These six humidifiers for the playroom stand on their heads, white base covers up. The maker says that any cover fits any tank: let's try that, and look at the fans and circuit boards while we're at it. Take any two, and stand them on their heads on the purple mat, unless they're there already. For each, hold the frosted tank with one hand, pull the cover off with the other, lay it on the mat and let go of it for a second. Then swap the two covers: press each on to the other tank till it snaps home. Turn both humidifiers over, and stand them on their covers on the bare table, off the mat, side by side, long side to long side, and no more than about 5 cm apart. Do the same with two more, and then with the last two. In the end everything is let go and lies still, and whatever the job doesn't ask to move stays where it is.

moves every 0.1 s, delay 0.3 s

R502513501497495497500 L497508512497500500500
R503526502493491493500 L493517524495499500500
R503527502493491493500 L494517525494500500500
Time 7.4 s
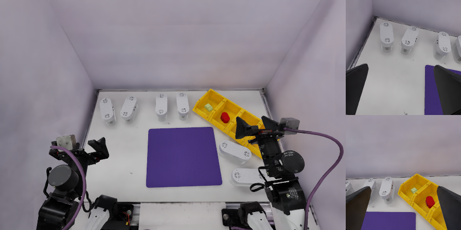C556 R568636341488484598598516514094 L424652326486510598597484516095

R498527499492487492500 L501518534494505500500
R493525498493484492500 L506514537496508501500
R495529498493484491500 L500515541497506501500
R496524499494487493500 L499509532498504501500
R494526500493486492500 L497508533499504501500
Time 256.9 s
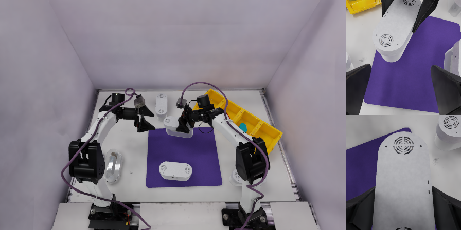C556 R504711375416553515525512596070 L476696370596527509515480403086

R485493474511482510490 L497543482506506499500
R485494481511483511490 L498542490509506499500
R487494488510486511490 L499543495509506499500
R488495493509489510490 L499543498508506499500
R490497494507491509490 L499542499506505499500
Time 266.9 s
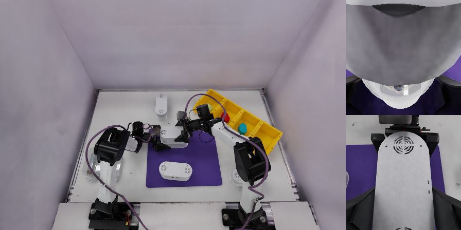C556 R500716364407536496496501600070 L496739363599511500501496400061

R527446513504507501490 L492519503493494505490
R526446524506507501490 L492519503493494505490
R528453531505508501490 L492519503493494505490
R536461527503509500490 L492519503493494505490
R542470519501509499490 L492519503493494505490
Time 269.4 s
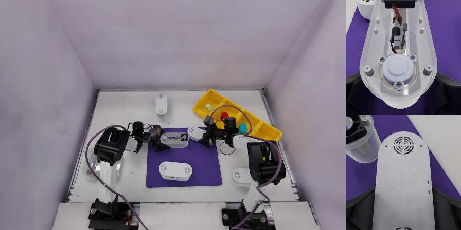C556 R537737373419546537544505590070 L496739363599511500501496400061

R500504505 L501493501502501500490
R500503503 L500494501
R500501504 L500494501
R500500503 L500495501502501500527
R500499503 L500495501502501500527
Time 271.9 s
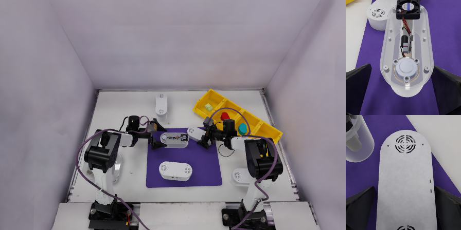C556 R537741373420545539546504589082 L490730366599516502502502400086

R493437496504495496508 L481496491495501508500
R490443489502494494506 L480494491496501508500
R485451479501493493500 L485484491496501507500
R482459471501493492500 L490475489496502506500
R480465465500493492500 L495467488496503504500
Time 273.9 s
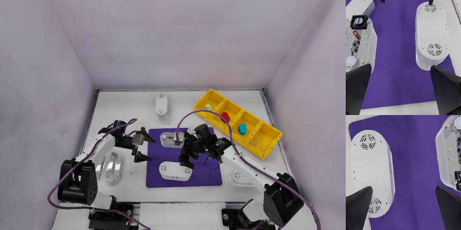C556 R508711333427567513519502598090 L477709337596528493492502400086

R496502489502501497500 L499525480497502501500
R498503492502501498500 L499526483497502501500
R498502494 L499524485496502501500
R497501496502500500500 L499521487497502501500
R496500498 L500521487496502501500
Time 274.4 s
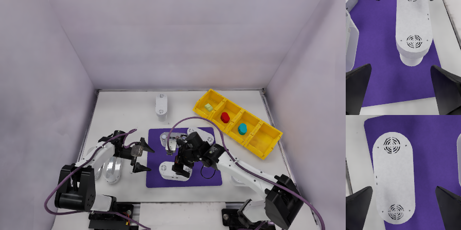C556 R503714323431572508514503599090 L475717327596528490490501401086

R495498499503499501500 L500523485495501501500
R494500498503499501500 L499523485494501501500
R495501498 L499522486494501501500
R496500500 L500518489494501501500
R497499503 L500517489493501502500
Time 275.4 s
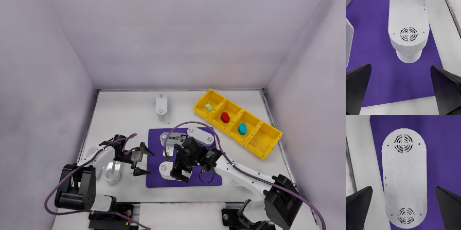C556 R502717319433574507513503599090 L475721325596528490488506401086

R499498501 L499508492495500501500
R500498501 L500503495
L500501498
hold
hold
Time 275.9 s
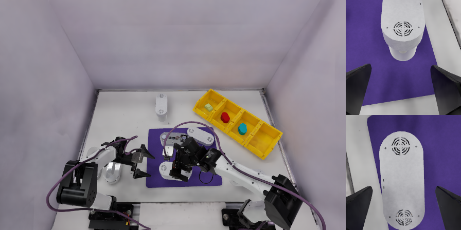C556 R501716320432573509514501599090 L475724323595528488488499401086

hold
R501505498500497501500 L511500510503498497500
R502511497500495502500 L521501519505496494500
R500519497500495502500 L526502517506496492500
R497522498500495502500 L526496517507496490500
R493521501501496502500 L524490516508496489500
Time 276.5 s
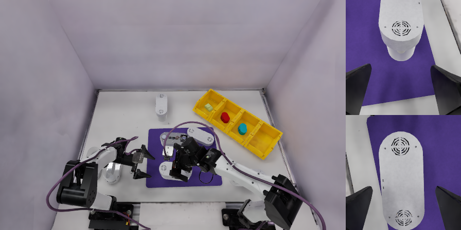C556 R502718320432573508513501599090 L477727322595528488488497401086

R492522502501497502500 L523487513509497489500
R493519501500497502500 L522486511509497489500
R494515501500497502500 L521487510509498489500
R494508502501497502500 L519495507506498491500
R495505501500497501500 L518500503504498492500
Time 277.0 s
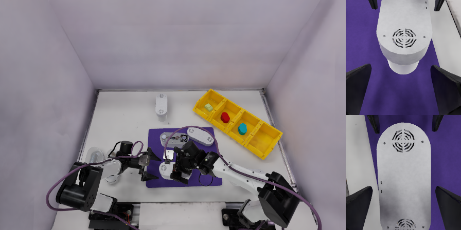C556 R502725319432573507512501599090 L484730322597522492492499400086

R497504499 L518500505505497493500
R498503498 L517498508506497494500
R498502498500497500492 L518495512508496493500
R498502498500497500492 L518495513509496493500
R498501498499498500460 L517506506505497495500
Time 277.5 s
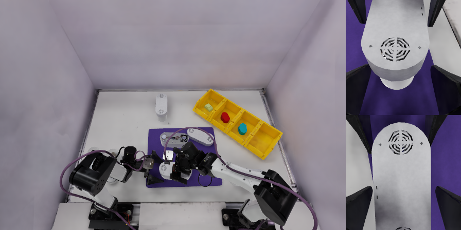C556 R501727320431572508512501599090 L490734319598515490491496401086

R499500498499498500460 L517513500501499497500
R499500498499498500460 L512508502502499498500
R499500499500498500460 L507500507504498497500
R499499499500498500460 L504496510504497498500
R499499499500498500460 L502497510504497498500
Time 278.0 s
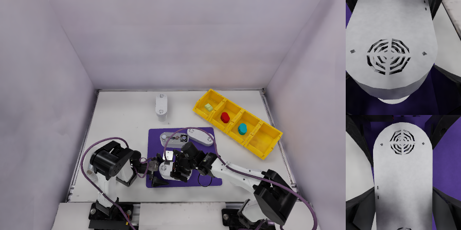C556 R501727320431572507511501599070 L496740317599513489490494401086

L501496510504497498500
L501495510504497498500
L501495510503497498460
L501495510503497498460
L500495508503498498460
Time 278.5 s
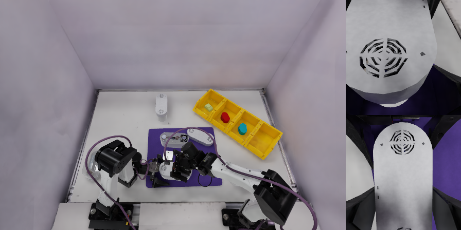C556 R501727320431572507511501599070 L496740317599512489490495401086

R500500503 L500496504502500498460
R500500503 L500496504502500498460
R500500503 L501496503502501498460
R500500502 L501496502
R500500502 L501496502
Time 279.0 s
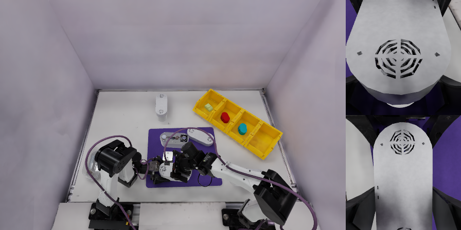C556 R501727319431572505509502600070 L496740318599513492492496400061

L501496502
L501496502
R499498502 L499501502499499501490
R499496501501501501490 L497505502497498502490
R499492501 L496509501495497504490
R498488502501501502490 L495512500493496505490
R498484502501501503490 L494513500492496505490
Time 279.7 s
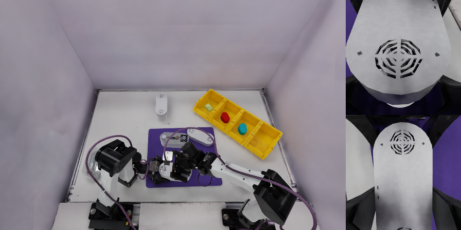C556 R501727319431572505509502600070 L496740318599512492492496400061

R498479502501501503490 L494515500492495506490
R497476502501501504490 L494515500492496506490
R497473501501501505490 L494515500492496506490
R496472501501501505490 L494516500492495506490
R496470501501501506490 L494515500492495506490
R495467501501501507490 L494514500493495506490
R495466501502501507490 L494514500493495506490
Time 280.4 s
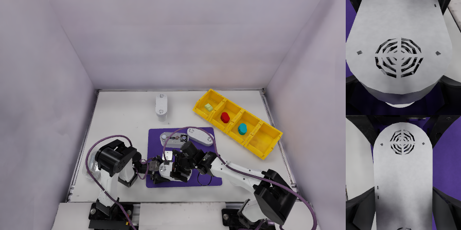C556 R501726319432573504509502600070 L497740319599512491492496400061

R495465501502501508490 L494515500492495506490
R495466501502501508490 L494515500492495506490
R495467501502501508490 L494516500492495506490
R494467501502501508490 L494516500492495507490
R494468501502501508490 L494516500491495507490
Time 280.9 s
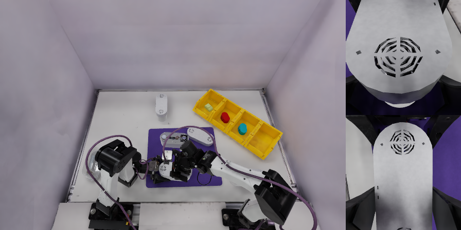C556 R501725319432574504509503600070 L497739319599511491491498400061

R494468501502501508490 L494517500491495507490
R495469501503501508490 L493517500491495507490
R495472502503500508490 L493517500491494507490
R499490501501501503490 L495512501495495505490
R502513501497501498490 L496512500495496505490
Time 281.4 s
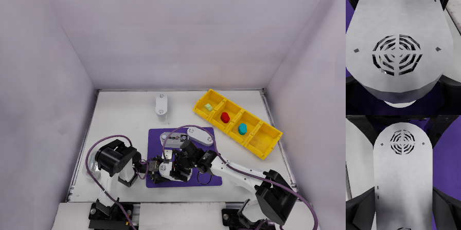C556 R500722319431572504509503600070 L497739318599511490491496400061

R500516502498501497490 L496511500495496505490
R500515502498501497490 L496511500495496505490
R501513502499502497490 L496511500495496504490
R502509501 L496511500495496504490
R503505501 L496511500495496505490
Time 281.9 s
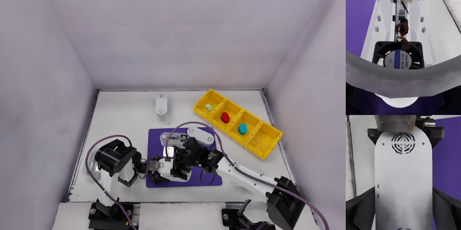C556 R499715319426567505507501600070 L496740318599512491491495401061

R503505500 L496511500494496505490
R504506499 L496510500495496504490
R504506498 L496510500495496504490
R503504498 L496510500495496504490
R501502498 L496510500495496504490
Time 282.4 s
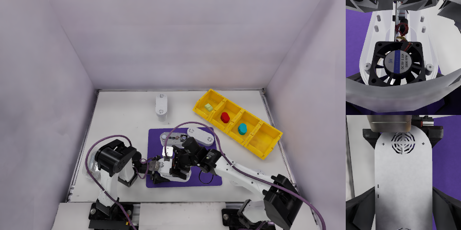C556 R498716320426567506509501600070 L496740318599512491491495401061

L496510500495496504490
L496510500495496504490
L496510500495496504490
R512494498 L496510500495496504490
R523488497 L496510500495496504490
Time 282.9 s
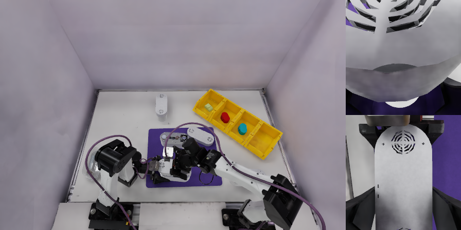C556 R499717320428569507510501600070 L496740318599512491491495401061

R530476498499498500490 L496510500495496504490
R533464499500497501490 L496510500495496504490
R527463498500495501490 L496510500495496504490
R525467508500493501490 L496510500495496504490
R526473517500492502490 L496510500495496504490
R528480524499493501490 L496510500495496504490
R529489526499492501490 L496510500495496504490
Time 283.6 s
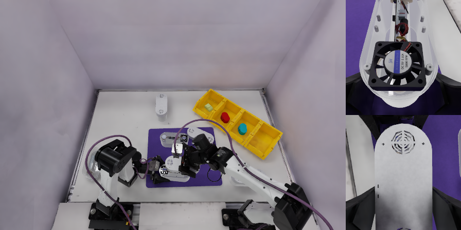C556 R509711321428569508512501599070 L496740318599512491491495401061

R527494524498491501490 L496510500495496504490
R526495522498490502490 L496510500495496504490
R523503521499490502490 L496510500495496504490
R520511519499490503490 L496510500495496504490
R517517515499490503490 L496510500495496504490
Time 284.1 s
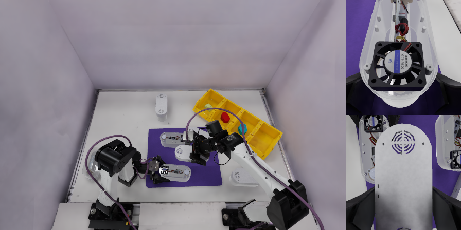C556 R521706334429570508512501599070 L496740318599512491491495401061

R512524511499491504490 L496510500495496504490
R507528508500491504490 L496510500495496504490
R502530504501492505490 L496510500495496504490
R500538500500493505490 L496510500495496504490
R498543499500494505490 L496510500495496504490
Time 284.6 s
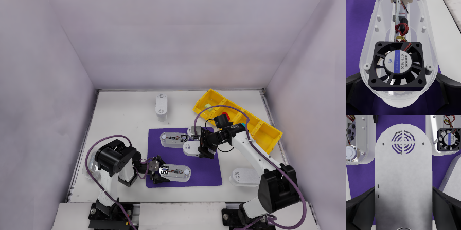C556 R530715343429571503506502600070 L496740318599512491491495401061

R497536500500494505490 L496510500495496504490
R496530502501495505490 L496510500495496504490
R495524502502496505490 L496510500495496504490
R496520501501497505490 L496510500495496504490
R496517499500497505490 L496510500495496504490
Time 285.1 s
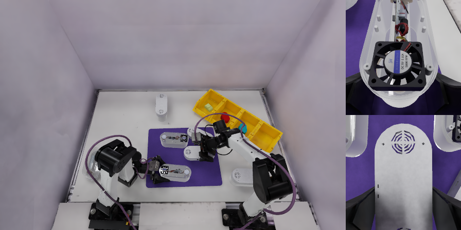C556 R532730343429571499501503600070 L496740318599512491491495401061

R496513499499497505490 L499500501499498501490
R497511498499497504490 L502491501504500498490
R497508496499498504490 L502491501503500498490
R498507495498498504490 L502492501503500499490
R498506494497498504490 L502492501503500499527
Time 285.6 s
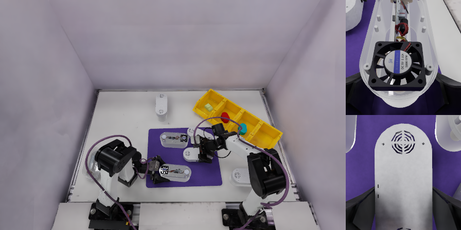C556 R531738344429570499500500600070 L496740318599512491491495401061

R498505495497498504490 L502493501503500499527
R498504494497498504490 L502493501503500498526
R498502494497498504490 L502492500504501498500
R498501494497498504514 L495487501504501500500
R498500494497498504513 L488482501504501502500
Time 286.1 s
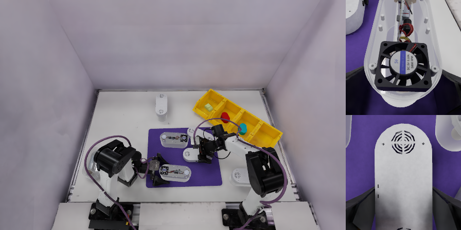C556 R531740345428570500499499600070 L496740319599513492493494400086

R498501493496498504513 L482480501503502504500
R499501493496498503500 L480486497500503506500
R500493494497499501500 L479496491496504508500
R500483495 L480499490494505508500
R501468499498502498500 L482496491495505507500
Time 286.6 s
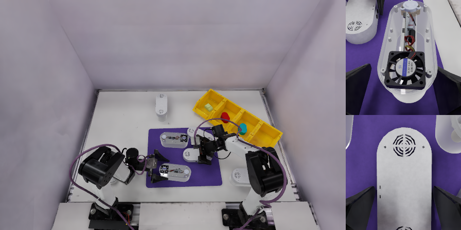C556 R531740345427568499498499600082 L493732322599514496496503400086

R501453504499503497500 L484493492495506506500
R500447507501504497500 L487493489495507504500
R503453521501510493500 L486491489495507504500
R508466530498515488500 L485488489495506504500
R509480529497515486500 L488487490496506502500
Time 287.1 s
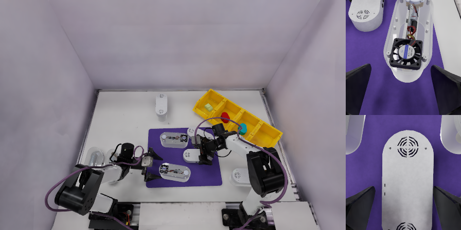C556 R531735343426568496498504600082 L485730323597524498497503400086

R511490534496517484508 L488478491496500496500
R513499535494519482508 L487473492494493490500
R512500532494517484506 L490472494495492488500
R512499536496518484500 L492471493494491486500
R512498532496517484500 L495472495493493485500
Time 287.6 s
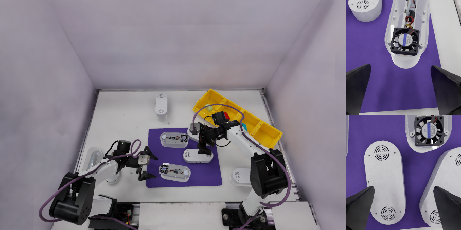C556 R531725354432573506511502599087 L479727323595531499498501400086

R511497532497516485500 L494473496493492486500
R509497525498513487500 L496476497495495487500
R508502517498512488500 L498477497496497489500
R506504512499511489500 L499481496496499490500
R504504513500510490500 L498483496496499491500
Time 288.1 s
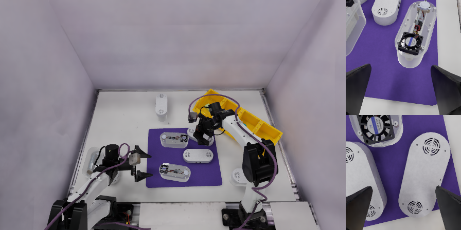C556 R535726368446583512529505595090 L474717323597520517518499402086

R503503513501509491500 L499485495497500492500
R502500514502508492500 L499487495497500493500
R502499515502508492500 L500488495497501494500
R501498515503507492500 L499489495497501494500
R500499515503507493500 L499490495497501494500
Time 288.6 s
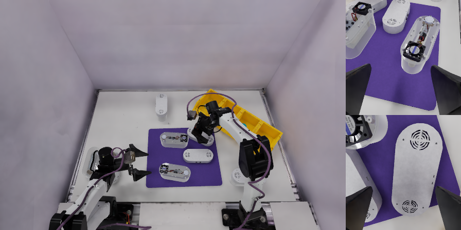C556 R536730370453588512537507593090 L472713324596513524525496403086

R500497511503506494500 L500494495498501495500
R500494510503505495500 L501495494498503497500
R500492511504504496500 L502496495499504498500
R499491510504503496500 L502497495499504498500
R499492509504502496500 L502498496498504498500
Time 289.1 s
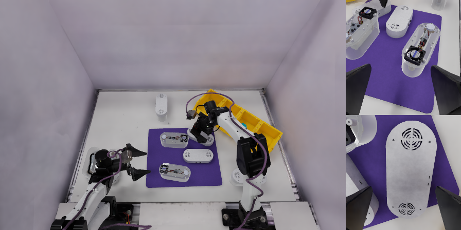C556 R537733372458590513542506591090 L471710325596509528529493404086

R499492509504502496500 L502498496498504498500
R499493507503502497500 L502498496499503498500
R499496504502502498500 L501498498
hold
hold
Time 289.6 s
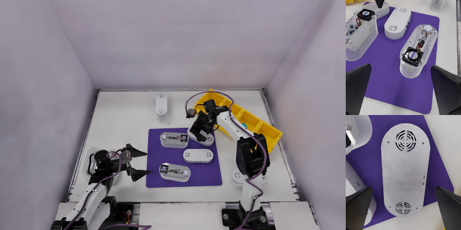C556 R537731374460590516544503590090 L471709324596508527527492404086

hold
hold
hold
R500508498
R500516496500501500500
